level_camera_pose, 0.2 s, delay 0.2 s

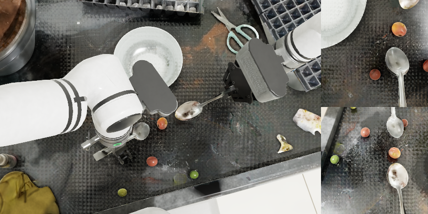R 156 781 193, -39 91 -14, -44 -5 89, 10. L -77 790 79, -9 99 -8, 56 -1 -83, 13. Camera 873, 2 98 20, 100 -2 0
R539695298461591486456495589010 L481697270491599492556499417013

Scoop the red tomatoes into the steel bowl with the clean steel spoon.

R538696298460591486456495590000 L482698270491599492555498417000
